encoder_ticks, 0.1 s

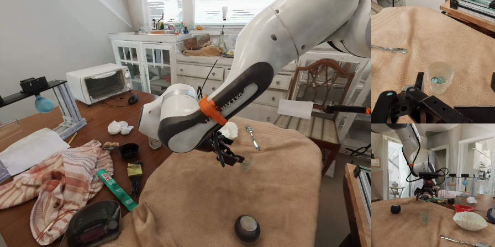R joints 12 49 6 -81 -26 72 -17, 490 35 122, -64 -58 -50, -66 75 -2, 87. Camera 387 525 529, 45 -72 -52, -86 -52 -3
2188,2603,2113,1127,1755,2863,1860,87

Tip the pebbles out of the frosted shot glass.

2202,2687,2099,1218,1728,2819,1830,88
